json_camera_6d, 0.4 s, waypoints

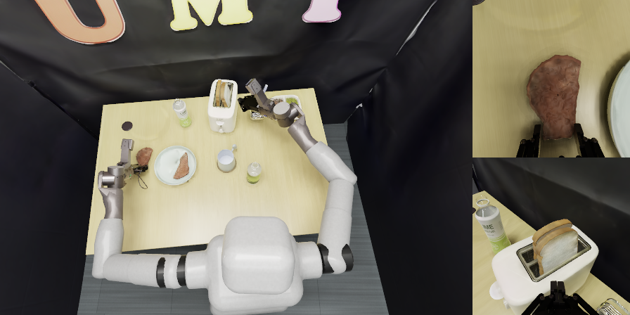R 16 -263 1182, -68 -36 64, 64 -72 27, 0. L -471 44 1277, 6 -13 99, 100 7 -5, 43. Camera 1234, -1 -35 -94
{"right": {"position": [0.016, -0.263, 1.182], "rotation": [-0.371, -0.588, -0.719, 0.636, -0.725, 0.265], "gripper": 0.000}, "left": {"position": [-0.471, 0.044, 1.277], "rotation": [0.059, -0.989, -0.134, 0.997, 0.066, -0.048], "gripper": 0.043}}

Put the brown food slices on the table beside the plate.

{"right": {"position": [0.016, -0.263, 1.182], "rotation": [-0.371, -0.588, -0.719, 0.636, -0.725, 0.265], "gripper": 0.000}, "left": {"position": [-0.474, 0.046, 1.280], "rotation": [0.065, -0.990, -0.128, 0.997, 0.071, -0.039], "gripper": 0.060}}
